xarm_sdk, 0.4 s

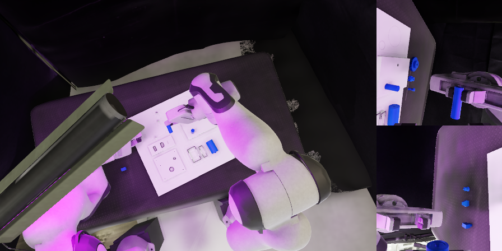R 436 -68 221, -7 92 -38, 3 -38 -93, 13. L 419 61 219, 10 -97 -24, 15 -22 96, 37. Camera 194 -61 1257, 20 -7 -98, -32 -95 0
right.set_servo_cartesian([435.7, -67.5, 221.5, -112.2, -0.4, 4.2])
right.set_gripper_position(146)
left.set_servo_cartesian([419.4, 61.5, 218.8, 103.8, 7.2, 7.8])
left.set_gripper_position(400)

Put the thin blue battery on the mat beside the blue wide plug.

right.set_servo_cartesian([457.6, -42.6, 217.5, -104.8, -0.1, 3.8])
right.set_gripper_position(0)
left.set_servo_cartesian([428.4, 44.9, 234.4, 99.9, -0.1, 3.9])
left.set_gripper_position(396)
